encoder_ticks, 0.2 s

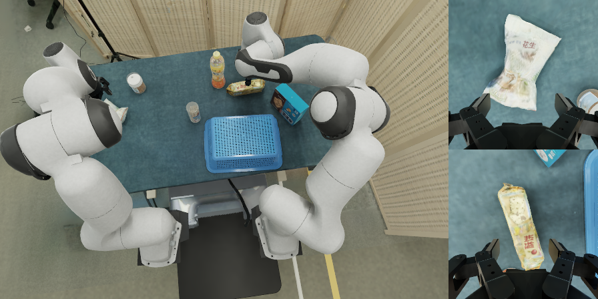R joints 143 -41 -130 -104 -38 126 85, 638 -175 124, -1 0 -100, -99 17 1, 66. L joints 2 22 21 -116 -12 134 -92, 543 467 128, -4 -4 -100, 98 -21 -3, 85. Camera -5 -37 1078, 30 -1 -95, -6 -100 -1
3670,1582,571,869,1611,3476,3014,66,2070,2303,2284,725,1906,3568,998,85

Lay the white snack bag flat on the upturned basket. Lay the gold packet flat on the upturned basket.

3671,1583,571,874,1616,3474,3015,66,2071,2296,2282,692,1917,3629,1037,85
